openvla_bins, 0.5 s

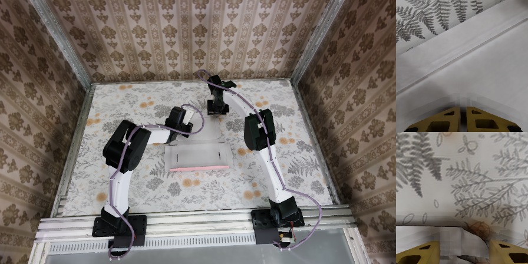R 90 -96 1129, -7 31 95, 100 -3 8, 34. L -52 -35 1097, 33 -17 93, 88 40 -24, 0. Camera 935, 1 -52 -86

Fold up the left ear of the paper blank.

128 127 128 128 128 128 94 128 128 128 128 127 128 0
